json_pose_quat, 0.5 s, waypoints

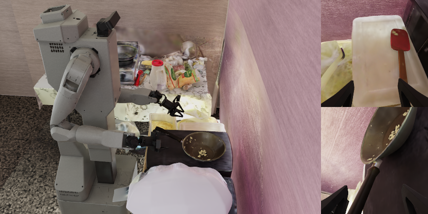R 455 -227 331, 91 35 -23, -1 -53 -85, 69. L 533 144 267, 85 -11 -52, -12 -99 0, 57. Camera 528 -1548 1473, -7 82 -56, 100 8 0
{"right": {"position": [0.455, -0.227, 0.331], "rotation": [0.405, -0.739, 0.264, -0.469], "gripper": 0.069}, "left": {"position": [0.533, 0.144, 0.267], "rotation": [0.032, 0.869, -0.054, 0.491], "gripper": 0.057}}

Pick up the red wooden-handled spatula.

{"right": {"position": [0.455, -0.206, 0.321], "rotation": [0.492, -0.701, 0.337, -0.392], "gripper": 0.061}, "left": {"position": [0.571, 0.105, 0.237], "rotation": [0.036, 0.889, -0.074, 0.451], "gripper": 0.045}}
